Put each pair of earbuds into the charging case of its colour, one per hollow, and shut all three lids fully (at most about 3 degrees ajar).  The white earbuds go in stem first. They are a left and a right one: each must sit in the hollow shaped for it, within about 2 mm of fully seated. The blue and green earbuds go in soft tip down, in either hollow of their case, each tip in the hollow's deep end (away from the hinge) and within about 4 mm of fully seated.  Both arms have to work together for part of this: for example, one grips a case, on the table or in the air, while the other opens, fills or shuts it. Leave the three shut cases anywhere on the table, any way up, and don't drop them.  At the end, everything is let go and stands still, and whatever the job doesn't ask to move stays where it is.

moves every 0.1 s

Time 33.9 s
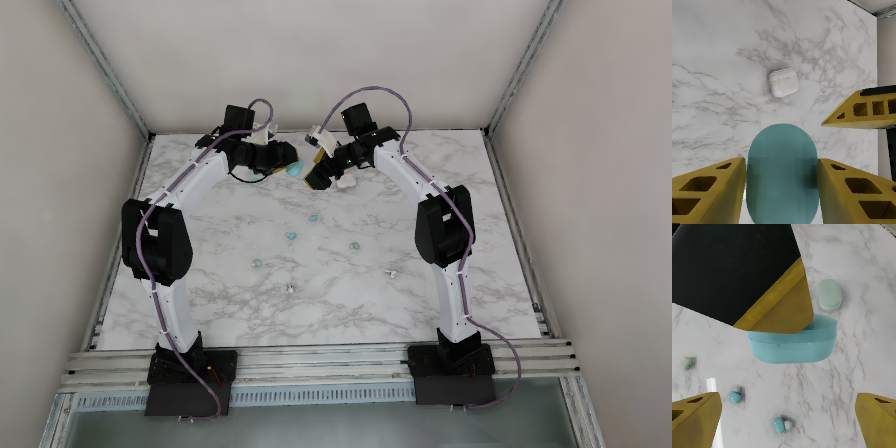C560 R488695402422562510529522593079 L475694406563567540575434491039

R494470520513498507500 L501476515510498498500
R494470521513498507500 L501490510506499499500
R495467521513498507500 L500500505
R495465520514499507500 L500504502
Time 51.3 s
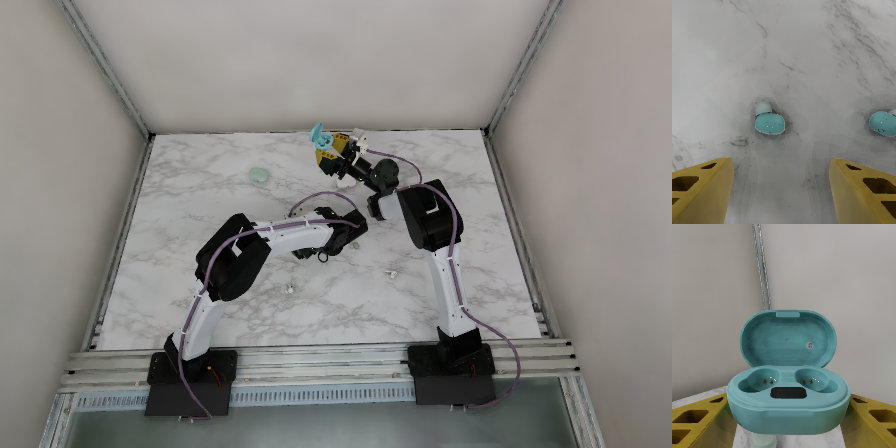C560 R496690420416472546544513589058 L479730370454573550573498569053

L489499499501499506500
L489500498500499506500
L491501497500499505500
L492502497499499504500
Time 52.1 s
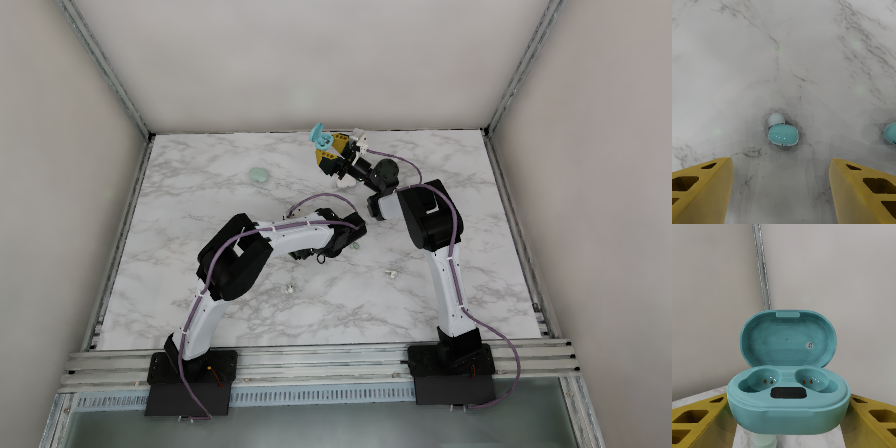C560 R496690420416472546544513589058 L477729370450570550572502569053

hold
L497504503500503500495
L495507506500507499495
L495509509500508498490
L501502515503507496490
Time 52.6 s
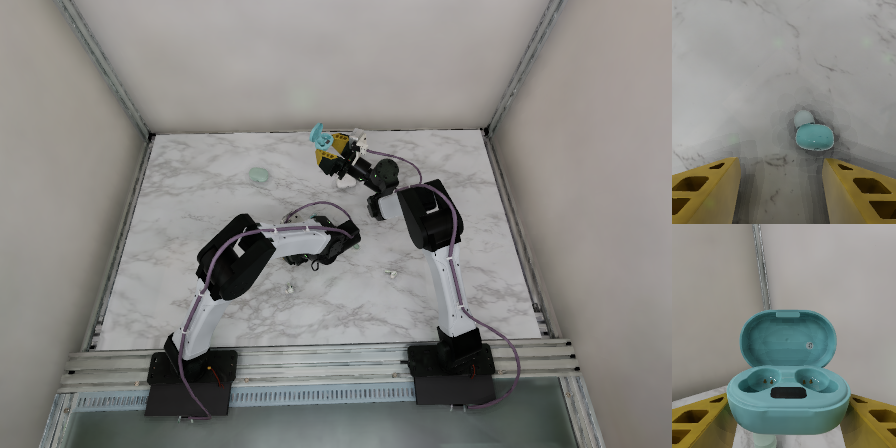C560 R496690420416472546544513589058 L472735368448569550575509566043

L507494519505506493490
L507495516504504493494
L506497514502503493500
L505499513502502493500
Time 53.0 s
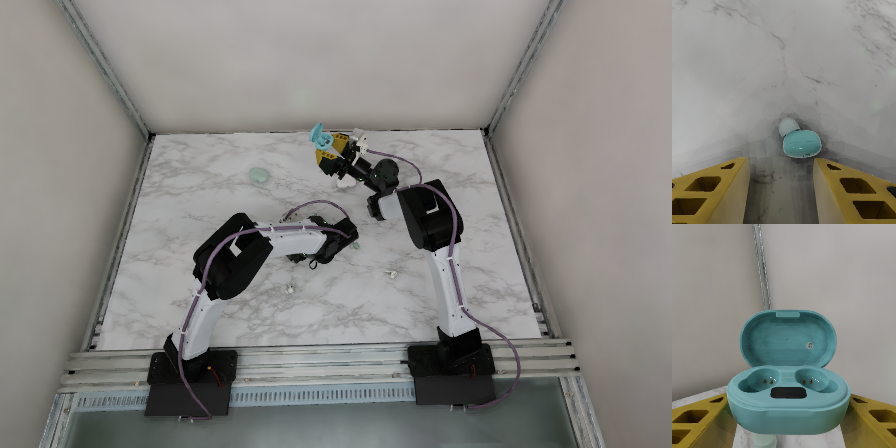C560 R496690420416472546544513589058 L472735370450568553577507564035

L504501512501502493500
L504503511500502493500
L504502509500501494500
L505502507499501494500
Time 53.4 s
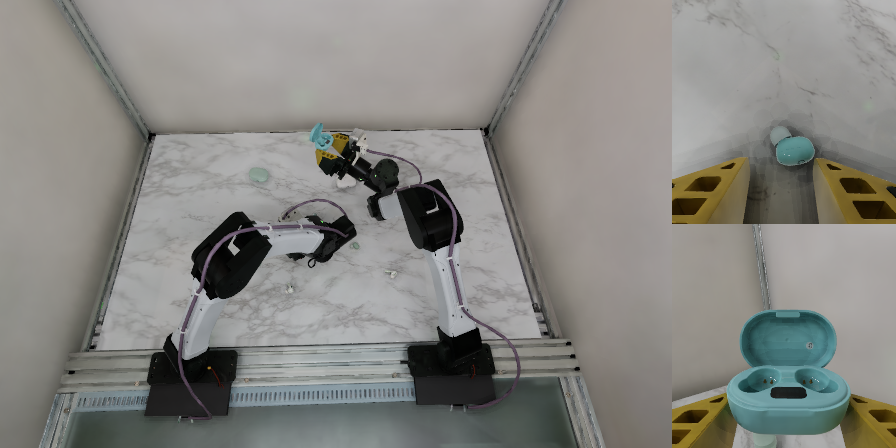C560 R496690420416472546544513589058 L471735372450567555577505563035

L505502505498501494500
L506502504498501494500
L506502504498501494500
L506502504498501494500
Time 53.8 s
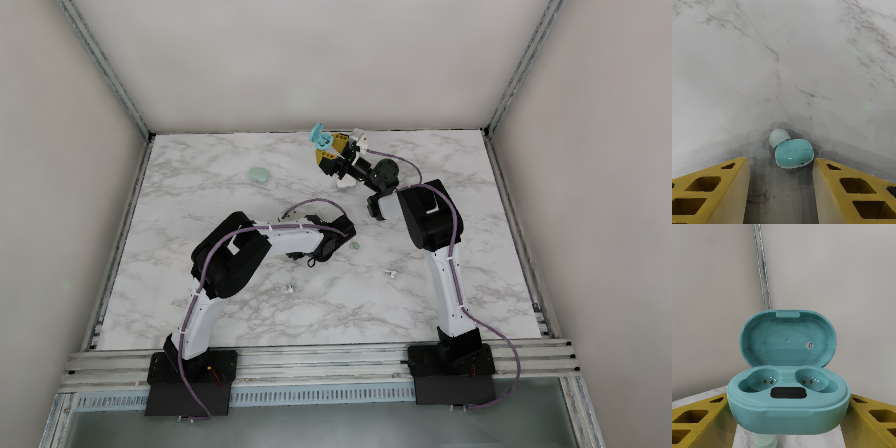C560 R496690420416472546544513589058 L471735373450567555577505563035

L506502503498501494500
L506502502499501494500
L506502500499501495500
L506502500499501495500
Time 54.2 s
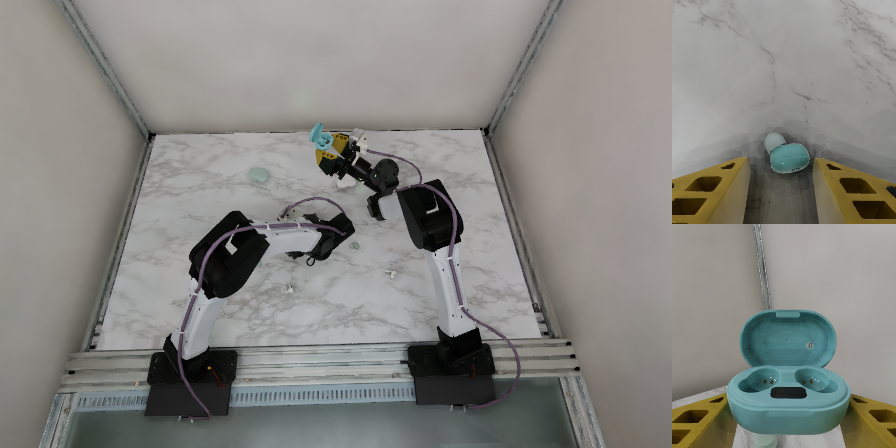C560 R496690420416472546544513589058 L471735373452568555578504563035

L506502500499500496500
L505502499499500497500
L504501499
L504501499
L503501499
L503501499
L503501499
L502501499
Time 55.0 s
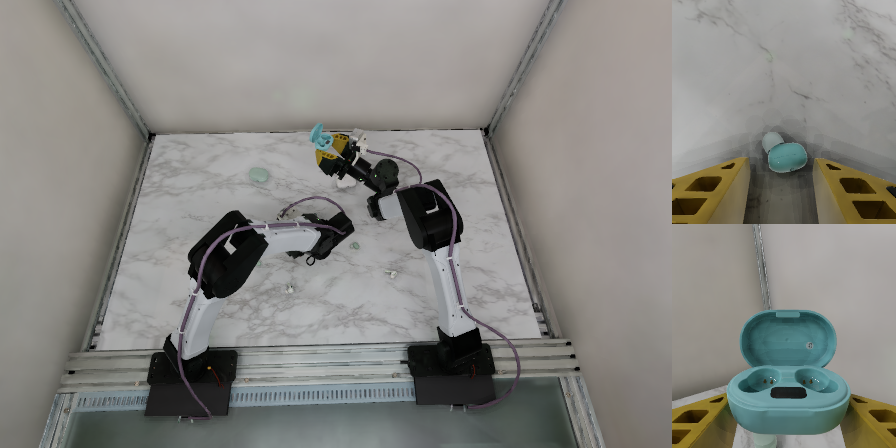C560 R496690420416472546544513589058 L472735374453569555578503563035

hold
L501501500499500499495
L501501500499500499495
L501500499499500500490
L501500499499500500490
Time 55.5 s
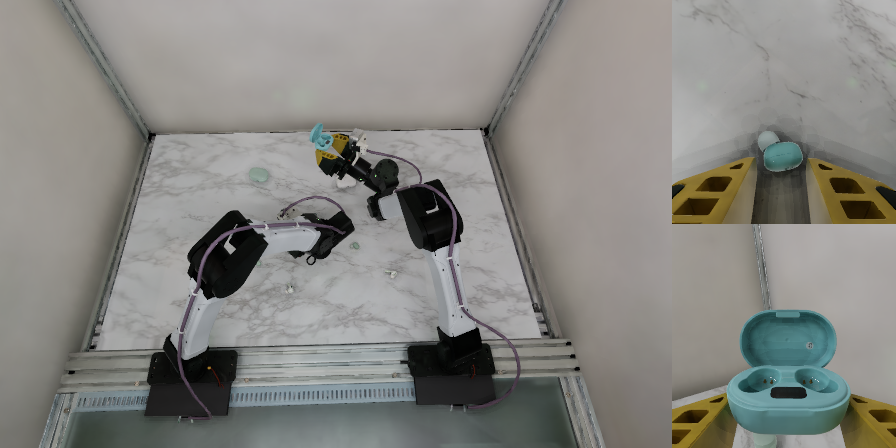C560 R496690420416472546544513589058 L472735374454570555578501563025

L500500499500500500490
L499500500500500501490
L499500501500500501490
L499500501500500501490
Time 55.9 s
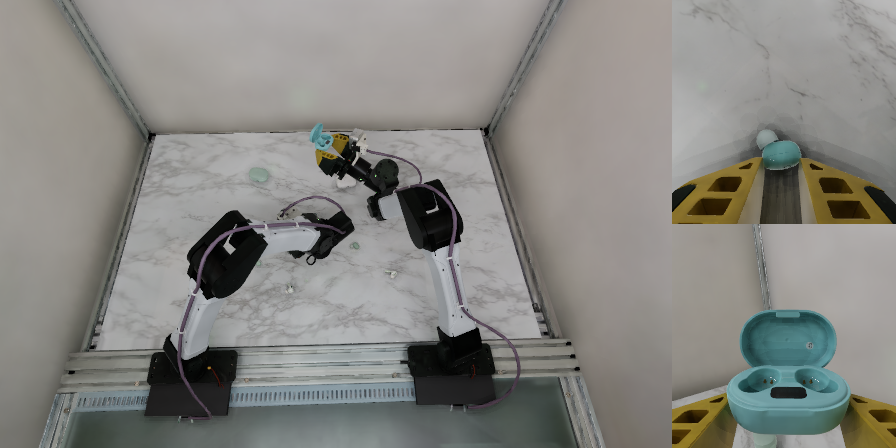C560 R496690420416472546544513589058 L472735374454570555578501563019

L499500501501500501495
L499500501501500501495
L499500501500500501495
L498500500500500501505
L499485500
L500470501500500500500
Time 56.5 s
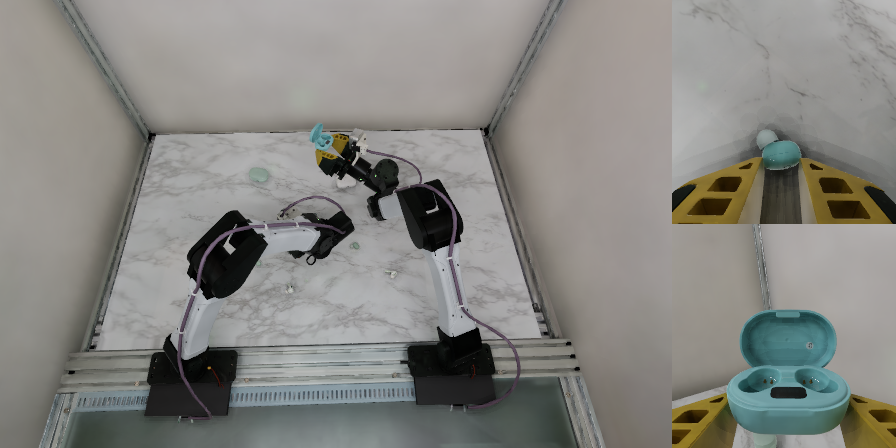C560 R496690420416472546544513589058 L473735374455571554578501563019

L500456501
L496443501499498499500
L491432502501497499500
L486428502501496499500
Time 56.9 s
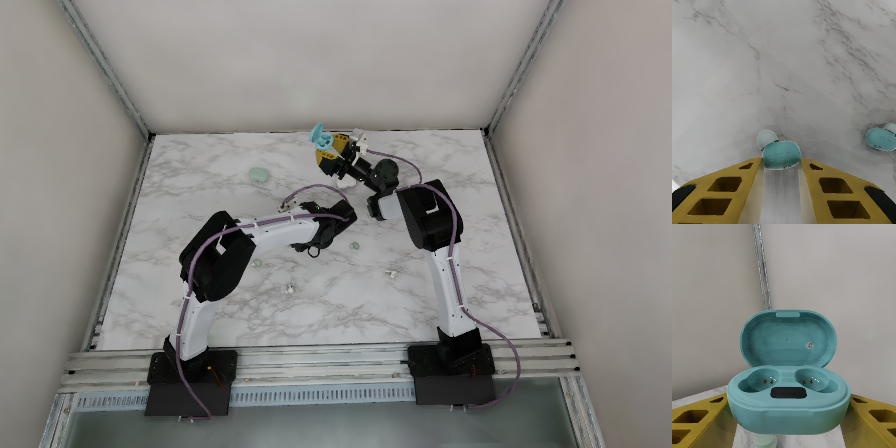C560 R496690420416472546544513589058 L476725373461577551578498563019

L479430499500495499500
L475434496499494500500
L473436493499494500500
L473436493499494498500
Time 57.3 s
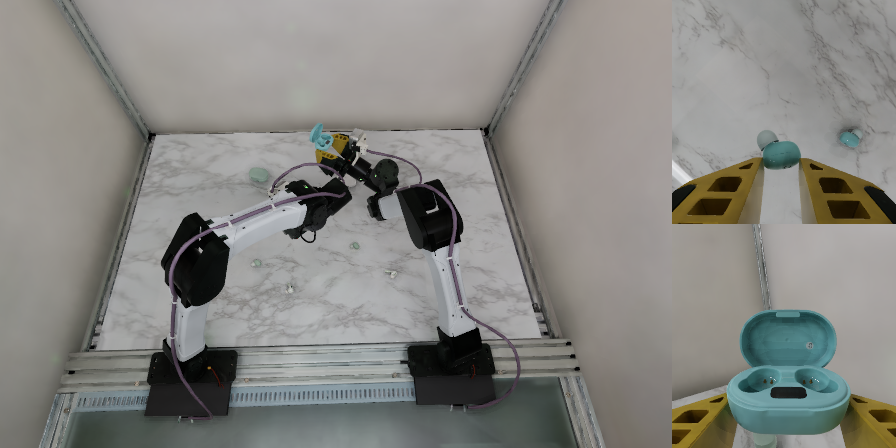C560 R496690420416472546544513589058 L474710373465582546575495565019

L472436493499493496500
L472436493498492495500
L473436496498491491500
L474438498498490488500
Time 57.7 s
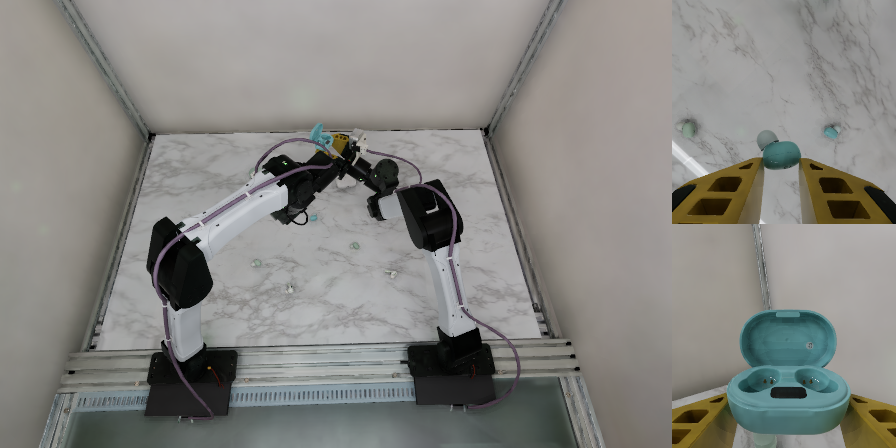C560 R496690420416472546544513589058 L471695373474588541570489570019

L476451497499492491500
R488501500499504501490 L479453501499492490500
R477503500498509502490 L483454504499493487500
R464507499497515502490 L485456510501493486500
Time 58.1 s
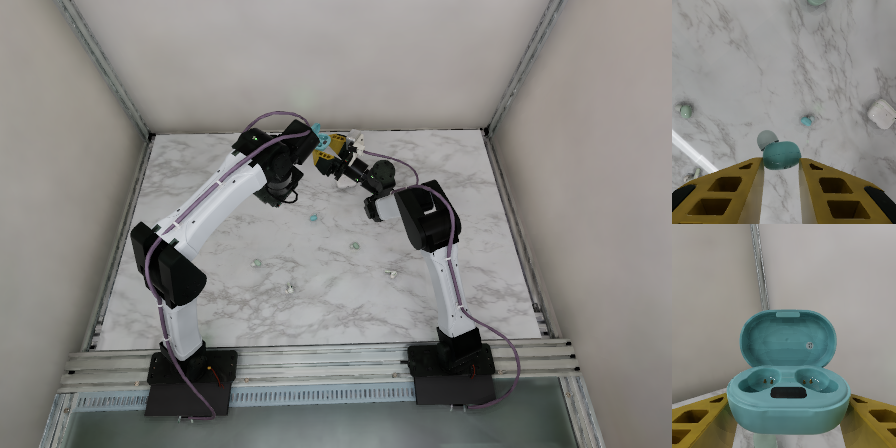C560 R492690419417471548546513588058 L469681376488592538562477575019

R457512497495519502490 L485466512501493488500
R468514501494519501490 L487480506499495493500
R475520502493522498490 L490483508499496493500
R480523502493525496490 L490485513499496492500
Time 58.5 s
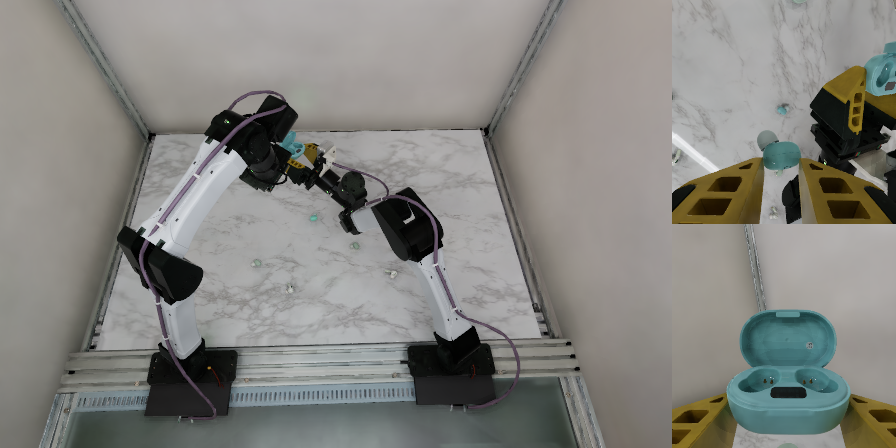C560 R477691414424471558556516581058 L468673379501593538554468577019

R488522504494523496490 L490489513500496495500
R486526496493523494490 L489490515500497494500
R482529490493524493490 L489492515500497492500
R488527492493521493490 L490493514500498494500
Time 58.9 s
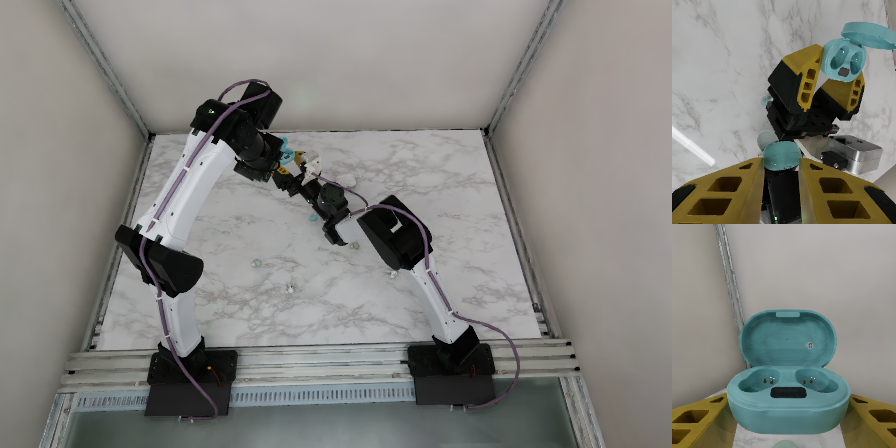C560 R469695410435476572570517569058 L466671383511593536548463580019

R489530486493521491490 L488499518499497493500
R492532483493522489490 L491504521499498491500
R497528487494519490490 L492506519499498493500
R497531481494520488490 L492518520498498493500
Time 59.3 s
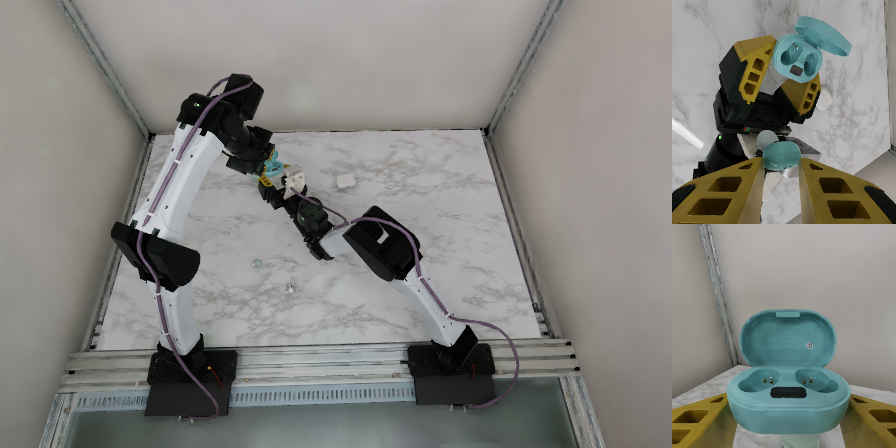C560 R463699404445482582581514557058 L463672387520592534541461582019

R497534475493521486490 L493531518496498494500
R500532479494518488490 L494531515496499496500
R504527487495513490490 L492527515498498497500
R511523498496509492490 L493522515500499497500
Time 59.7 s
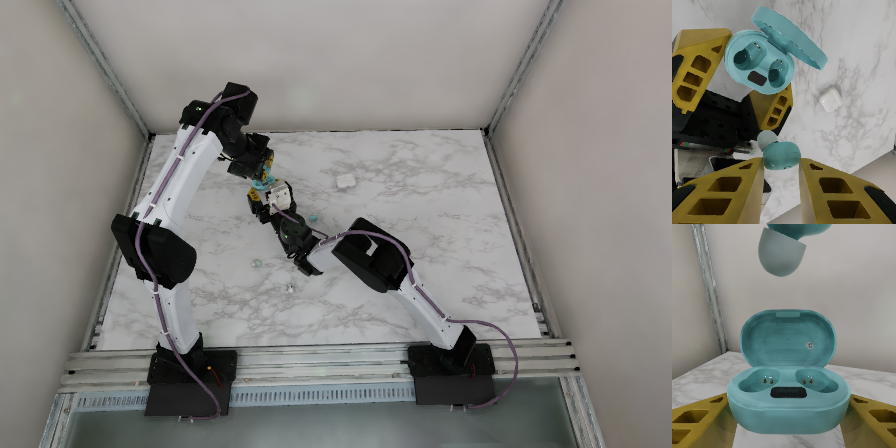C560 R458703395454488588587510548058 L462682389527593526537465586019

R514519503497507494490 L492525513500499498500
R513516504497506495490 L492516512
R511515502497504495490 L492512512503499500500
R510515501497503495490 L493509511504499501500
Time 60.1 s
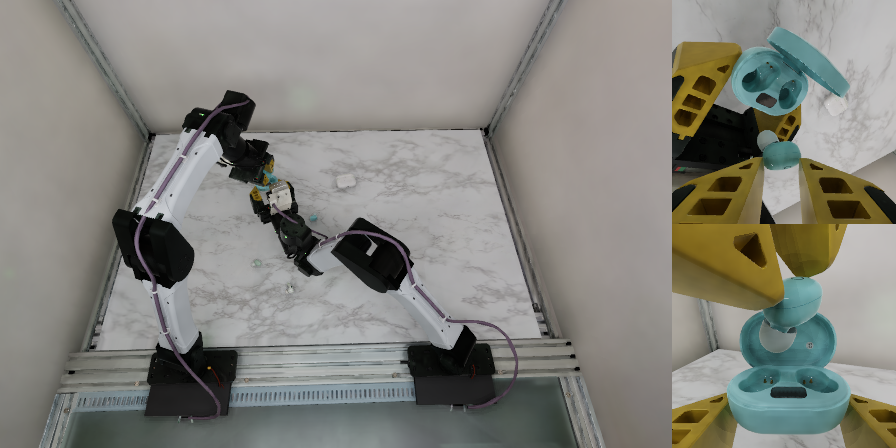C560 R460705396457489590589508544058 L462688391530592523535466587019

R508514501498502496490 L492512509503499502500
R505508501498502497490 L491510508503499503500
R502502500 L491507508504499503500
L490506508504498503500
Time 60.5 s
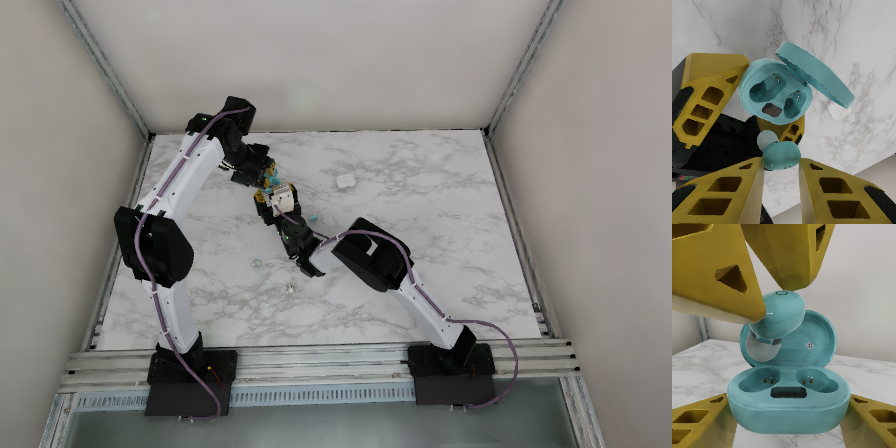C560 R462708397459493591591506542058 L462693391531592522535467588019

L490506507504498503500
R499498499 L489504507504498503500
R499497499 L490500507504499503500
R499497499 L490497506504499503500
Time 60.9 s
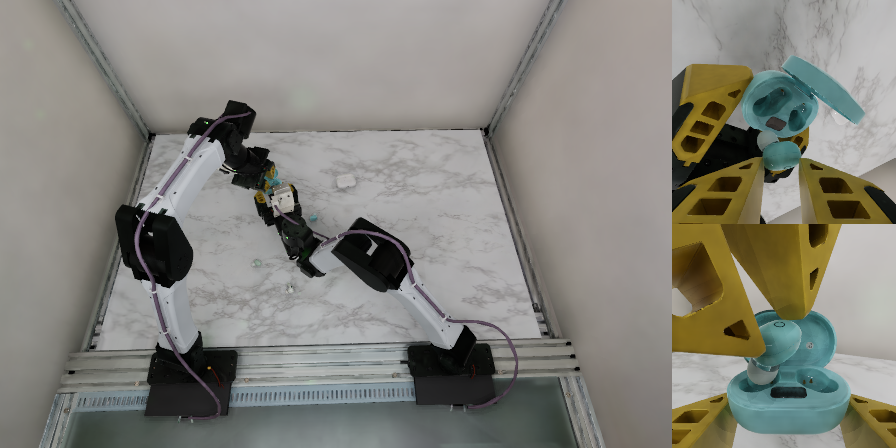C560 R462708397459493591591506542058 L461696392532592522535467588019

R499497499 L491495506504499503500
R499497499 L491496505504499504500
R499497499 L491496505504498504500
R499497500 L491496505504498504500
R500497500 L491496504504498504500
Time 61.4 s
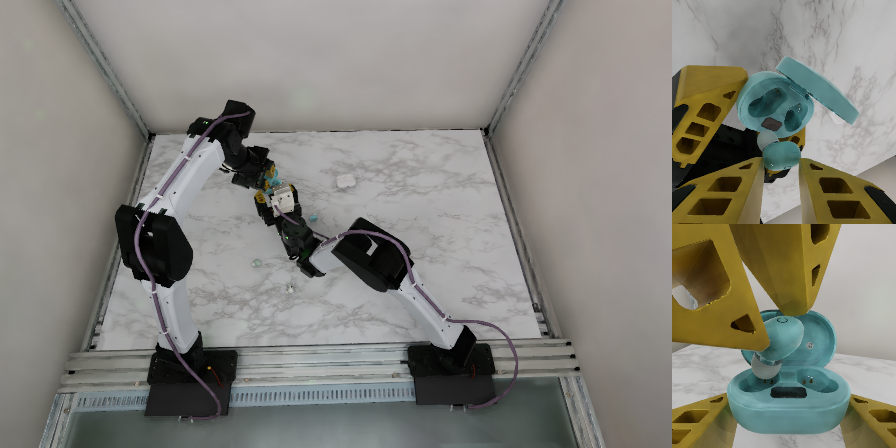C560 R462708397459493591591506542058 L461695392532592523535466587019

R500497500 L492496503503499503500
R500497500 L493496502503499503500
R500497500 L495495501502499502500
R500497500 L497495500
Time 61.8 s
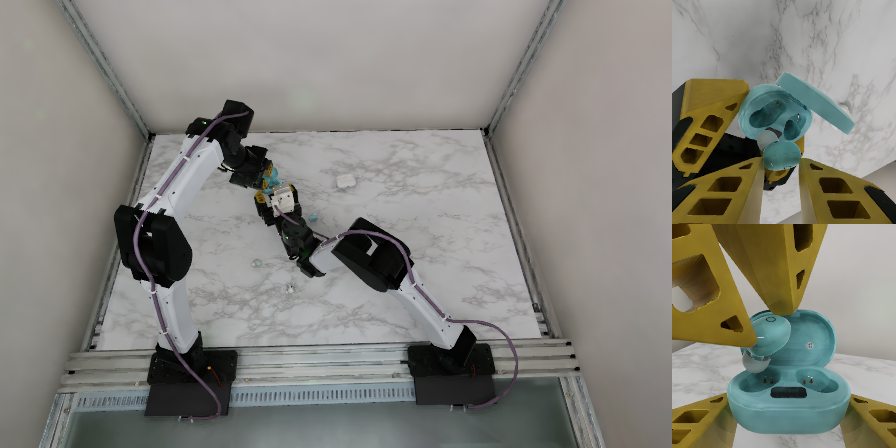C560 R462708397459493591591506542058 L460695393530592525535466587019

R499497500 L499496500
R499497500 L500498499
R500498500
R500497500
R500497500
R500498500
R500497500 L500501500502497497500
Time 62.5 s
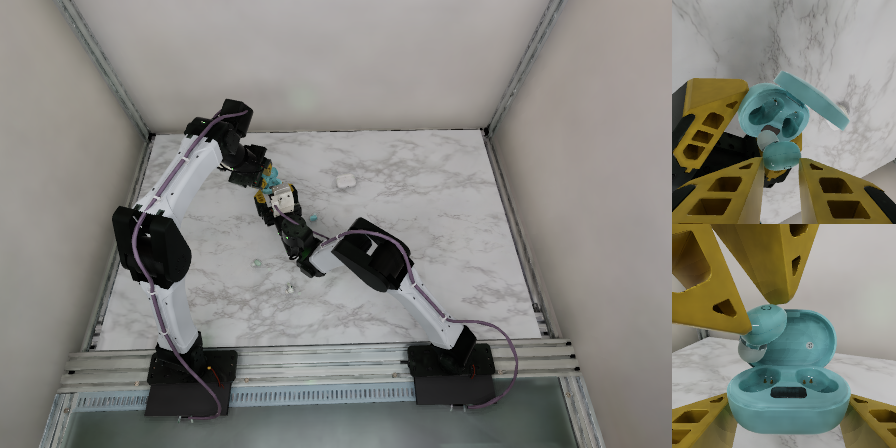C560 R462708397459493591591506542058 L459695393529592526535465587019

R500498500 L499503500505493494500
R500498500 L499505501506491492500
R500498500 L500502506508490490500
R500498500 L502501510508490490500
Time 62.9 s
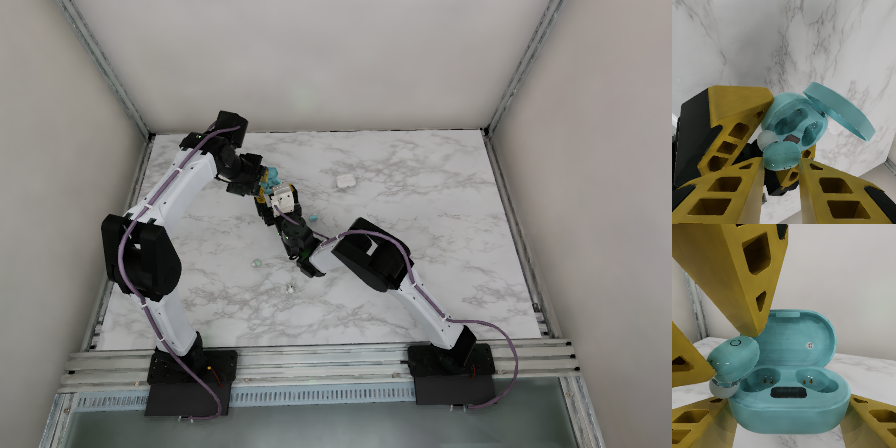C560 R462708397459493591591506542058 L457698390530590531528460587019

R500498500 L504503511506493491500
R500498500 L505503511505495493500
R500497500 L505505510503497494500
R500496500 L505505507501498495500
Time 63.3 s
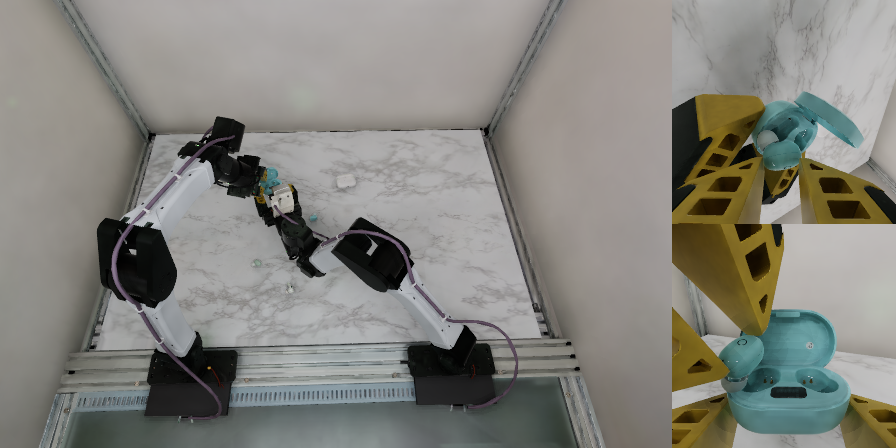C560 R462709397459494591591505542058 L457699392532587537523455586019

R500495500 L505504504500498496500
R500495500 L504503503499499496500
R500495500 L504503502499499496500
R500495500 L504503501499499496500
